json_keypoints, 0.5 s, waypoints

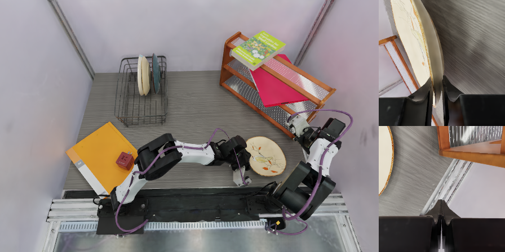R 228 -472 112, 58 -5 -81, 50 -77 40, 0. L 203 -235 49, 3 -74 -67, -12 66 -74, 9. Camera -194 16 980, 52 1 -85, -2 -100 -2
{"right": {"points": [158.5, -465.8, 209.2, 223.2, -463.9, 107.6, 233.2, -479.2, 115.7]}, "left": {"points": [199.8, -145.7, 129.6, 201.3, -225.0, 38.4, 204.7, -244.2, 59.7]}}

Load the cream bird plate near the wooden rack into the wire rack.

{"right": {"points": [161.3, -466.8, 221.6, 230.3, -464.7, 122.9, 240.3, -479.6, 131.6]}, "left": {"points": [226.2, -82.7, 183.8, 231.0, -174.7, 106.2, 236.7, -185.5, 121.9]}}
